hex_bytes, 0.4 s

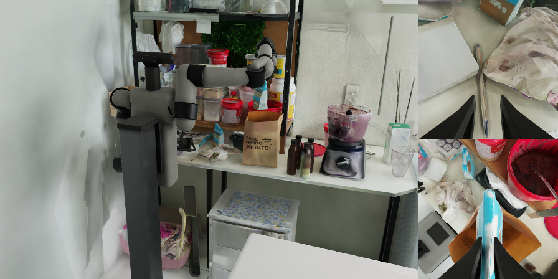R 258 397 1922, -24 82 52, 91 0 41, 12. L -93 773 1970, 51 58 63, 83 -17 -53, 25. Base. Camera 838, 0 34 94, 100 0 0

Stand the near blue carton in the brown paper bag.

66280BA728327ED7B1FFF800800800800800800B5F800800800
